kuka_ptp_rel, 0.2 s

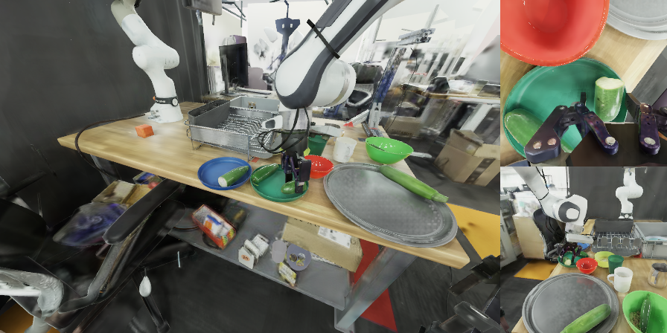R joints 14 45 1 -98 10 129 -69, 563 179 28, -29 6 -95, -93 23 30, 63. Camera 263 485 359, 74 -39 -54, -45 -89 2

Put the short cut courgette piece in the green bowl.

PTP_REL {A1 -0.06, A2 -0.02, A3 0.07, A4 -0.10, A5 -0.02, A6 0.25, A7 0.02}
GRIP(62.3)
